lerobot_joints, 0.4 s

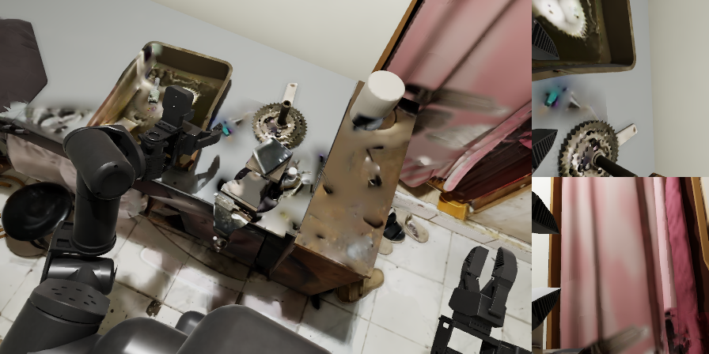R joints 30 -25 -19 -131 -126 -3 5, 450 -389 220, 98 -2 22, 22 8 -97, 56. L joints -14 23 16 -133 56 89 27, 519 308 134, 82 -3 -57, -6 -100 -3, 72. Camera 133 39 826, 40 9 -91, 39 -92 9
{"right_j1.pos": 30.1, "right_j2.pos": -25.1, "right_j3.pos": -19.4, "right_j4.pos": -130.7, "right_j5.pos": -125.8, "right_j6.pos": -2.8, "right_j7.pos": 4.5, "right_grip.pos": 60, "left_j1.pos": -14.2, "left_j2.pos": 23.3, "left_j3.pos": 16.3, "left_j4.pos": -132.8, "left_j5.pos": 55.9, "left_j6.pos": 89.0, "left_j7.pos": 26.7, "left_grip.pos": 76}

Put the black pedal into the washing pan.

{"right_j1.pos": 30.1, "right_j2.pos": -25.1, "right_j3.pos": -19.4, "right_j4.pos": -130.7, "right_j5.pos": -125.8, "right_j6.pos": -2.8, "right_j7.pos": 4.5, "right_grip.pos": 61, "left_j1.pos": -25.5, "left_j2.pos": 33.2, "left_j3.pos": 0.1, "left_j4.pos": -123.6, "left_j5.pos": 105.3, "left_j6.pos": 88.4, "left_j7.pos": 62.8, "left_grip.pos": 97}
